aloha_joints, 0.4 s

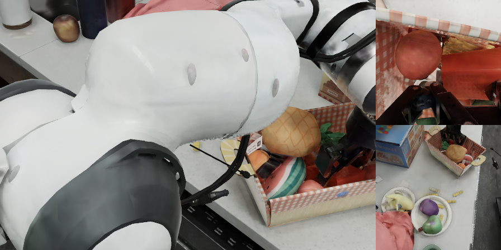R joints -17 59 -8 -51 19 103 -86, 732 -227 37, -1 22 -98, -86 49 12, 52. Camera 154 -315 632, 61 42 -67, 56 -83 0
[-0.291, 1.023, -0.147, -0.885, 0.329, 1.803, -1.496, 0.59]

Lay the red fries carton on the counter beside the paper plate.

[-0.302, 0.902, -0.164, -0.933, 0.337, 1.739, -1.475, 0.14]
